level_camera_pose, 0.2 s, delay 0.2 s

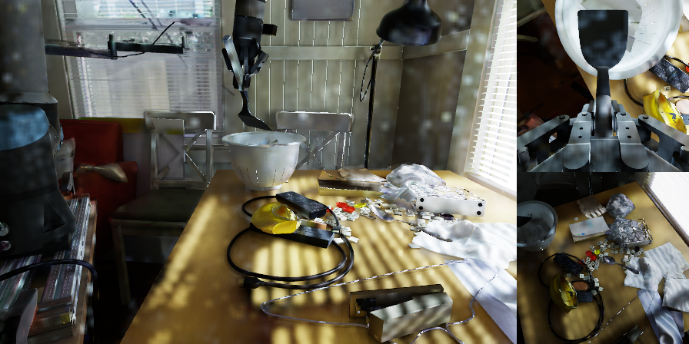R -45 -6 888, -14 99 2, 88 13 -46, 18. Camera 322, 0 27 96, 100 0 0
R489499472486599502588513454018

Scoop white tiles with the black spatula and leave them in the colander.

R484496481491599490582501443000
